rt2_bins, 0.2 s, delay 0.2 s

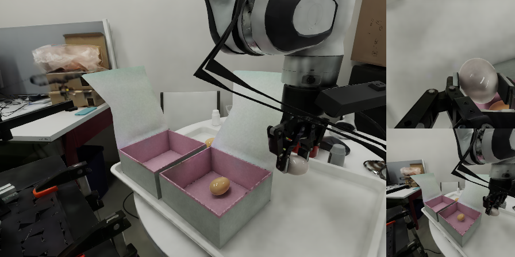R 529 -224 141, -4 1 -100, -95 30 4, 46. Camera 142 -382 390, 59 71 -39, 75 -66 -6

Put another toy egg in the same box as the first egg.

0 120 142 126 129 129 128 236
